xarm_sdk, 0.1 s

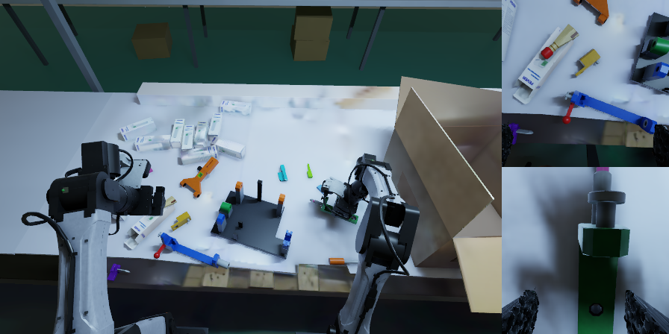R 423 -294 50, 6 24 -97, 92 -39 -4, 59. L 271 279 310, 46 0 -89, 2 -100 1, 94. Camera -53 -8 872, 62 3 -78, 4 -100 -1
right.set_servo_cartesian([422.9, -294.3, 49.6, -177.4, -14.3, 66.3])
right.set_gripper_position(532)
left.set_servo_cartesian([271.4, 279.5, 310.0, 179.7, -27.4, 1.2])
left.set_gripper_position(850)

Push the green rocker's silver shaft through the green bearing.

right.set_servo_cartesian([435.4, -289.2, 37.5, -180.1, -14.8, 67.0])
right.set_gripper_position(524)
